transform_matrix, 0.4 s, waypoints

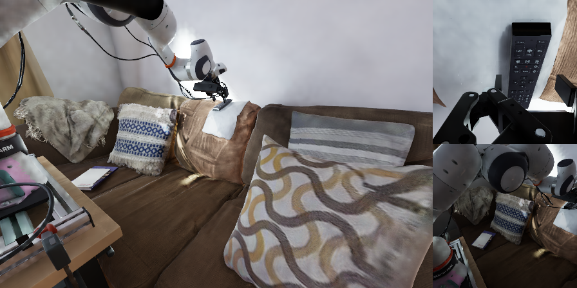R 873 -33 408, 57 6 -82, -8 100 1, 68. Camera 26 -636 585, 73 55 -40, 60 -80 -1
matrix: -0.820 -0.083 0.566 0.873 -0.060 0.996 0.059 -0.033 -0.569 0.014 -0.822 0.408; gripper: 0.068

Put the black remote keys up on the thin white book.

matrix: -0.815 -0.070 0.576 0.898 -0.051 0.998 0.048 -0.032 -0.578 0.010 -0.816 0.382
